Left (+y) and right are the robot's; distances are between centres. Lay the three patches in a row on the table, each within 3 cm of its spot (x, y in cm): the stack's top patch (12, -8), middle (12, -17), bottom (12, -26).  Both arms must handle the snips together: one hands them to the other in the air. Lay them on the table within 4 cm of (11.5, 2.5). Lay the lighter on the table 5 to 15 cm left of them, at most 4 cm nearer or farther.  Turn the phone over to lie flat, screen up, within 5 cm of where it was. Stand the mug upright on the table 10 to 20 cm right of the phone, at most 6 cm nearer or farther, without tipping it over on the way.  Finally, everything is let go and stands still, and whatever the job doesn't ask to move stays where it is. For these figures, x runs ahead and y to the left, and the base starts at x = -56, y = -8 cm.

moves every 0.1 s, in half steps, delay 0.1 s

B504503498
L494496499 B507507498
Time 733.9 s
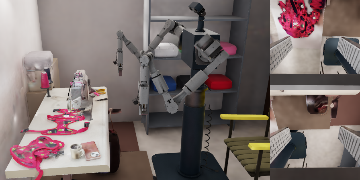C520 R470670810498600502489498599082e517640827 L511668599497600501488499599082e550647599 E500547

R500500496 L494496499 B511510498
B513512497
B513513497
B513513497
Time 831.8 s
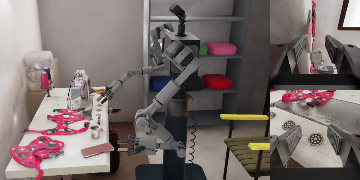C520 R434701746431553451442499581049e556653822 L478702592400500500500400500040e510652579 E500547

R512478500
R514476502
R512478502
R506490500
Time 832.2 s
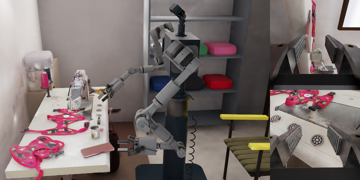C520 R437697746431553451442499581049e558652822 L478702592400500500500400500040e510652579 E500547

hold
hold
hold
hold
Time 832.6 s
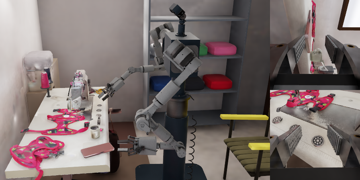C520 R437695746431553451442499581049e559652822 L478702592400500500500400500040e510652579 E500547

hold
hold
hold
hold
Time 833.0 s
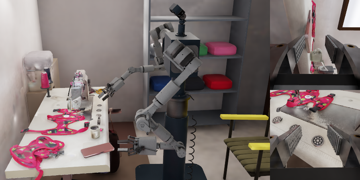C520 R437695746431553451442499581049e559652822 L478702592400500500500400500040e510652579 E500547

hold
hold
hold
hold
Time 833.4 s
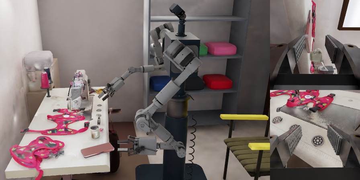C520 R437695746431553451442499581049e559652822 L478702592400500500500400500040e510652579 E500547

hold
hold
hold
hold
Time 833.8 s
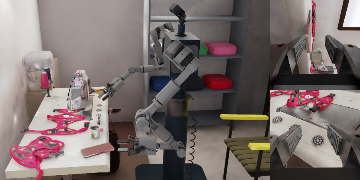C520 R437695746431553451442499581049e559652822 L478702592400500500500400500040e510652579 E500547

done
